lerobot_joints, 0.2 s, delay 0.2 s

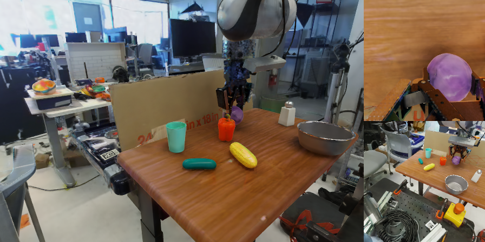R joints 1 40 -6 -97 3 138 -8, 679 -56 42, 1 -2 -100, -4 100 -2, 51. Camera 275 431 253, 76 -55 -35, -59 -81 -1
{"j1.pos": 0.7, "j2.pos": 40.5, "j3.pos": -5.7, "j4.pos": -97.1, "j5.pos": 3.3, "j6.pos": 138.5, "j7.pos": -8.3, "grip.pos": 58}

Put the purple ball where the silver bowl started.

{"j1.pos": 0.2, "j2.pos": 42.1, "j3.pos": -5.2, "j4.pos": -95.8, "j5.pos": 4.4, "j6.pos": 137.8, "j7.pos": -8.0, "grip.pos": 12}
